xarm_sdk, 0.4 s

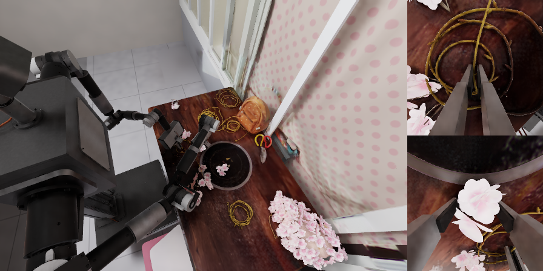R 504 27 17, -3 2 -100, -84 -54 1, 47. L 382 79 21, 21 -28 -94, -79 -61 0, 5. Camera 315 -433 971, 21 48 -85, 92 -40 0
right.set_servo_cartesian([503.9, 27.3, 16.7, 179.3, 1.6, -57.3])
right.set_gripper_position(482)
left.set_servo_cartesian([382.5, 79.2, 20.7, 179.9, -20.5, -52.5])
left.set_gripper_position(47)

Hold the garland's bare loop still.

right.set_servo_cartesian([497.7, 27.2, 16.1, 179.2, 1.8, -57.1])
right.set_gripper_position(369)
left.set_servo_cartesian([383.7, 81.0, 20.2, 180.0, -20.4, -52.1])
left.set_gripper_position(0)
